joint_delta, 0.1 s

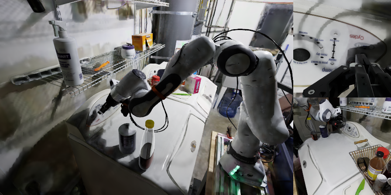R joints 13 25 -1 -112 -7 178 8, 750 178 119, 64 14 -75, -21 98 0, 0. Camera 260 658 619, 34 -78 -52, -90 -43 5

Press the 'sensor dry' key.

R496546502552501503497499
